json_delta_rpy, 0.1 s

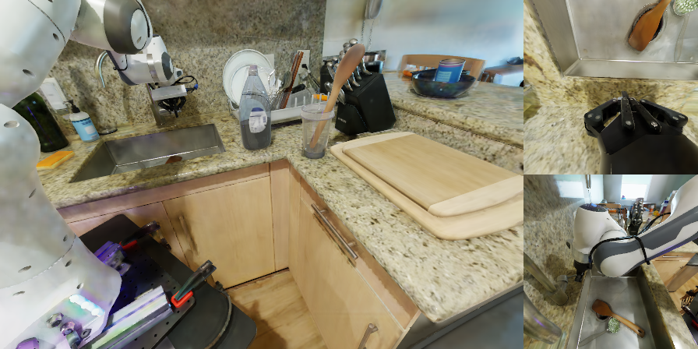R 629 542 210, 21 26 -94, -82 57 -2, 1. Camera 53 -431 516, 65 53 -55, 59 -80 -7

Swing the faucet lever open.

{}
